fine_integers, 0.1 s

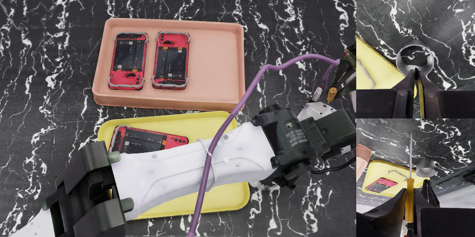R 323 -301 158, -12 17 -98, -82 -57 1, 10. L 200 -190 71, 34 -27 -90, -64 -77 -1, 7. Camera -6 -7 710, 44 0 -90, 1 -100 0
32306,-30112,15813,-26845,14134,2888,1047,20041,-19016,7091,27611,-9946,6352,684

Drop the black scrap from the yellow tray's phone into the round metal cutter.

32301,-30111,15814,-26846,14135,2889,0,20723,-19580,4759,27473,-9839,6457,0
